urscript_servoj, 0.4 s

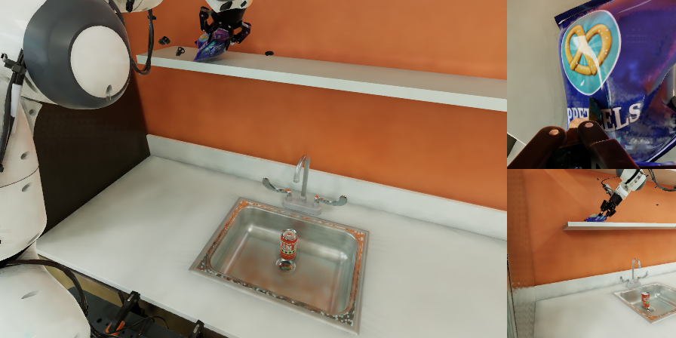R joints -11 13 8 -78 35 112 143, 725 73 554, 39 54 -74, 48 -81 -34, 50. Camera -71 -377 731, 76 32 -56, 39 -92 0
servoj([-0.1972, 0.2350, 0.1398, -1.3569, 0.6092, 1.9496, 2.4948])
rq_move(110)

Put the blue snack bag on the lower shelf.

servoj([-0.1947, 0.2379, 0.1399, -1.3554, 0.5945, 1.9515, 2.4967])
rq_move(1)
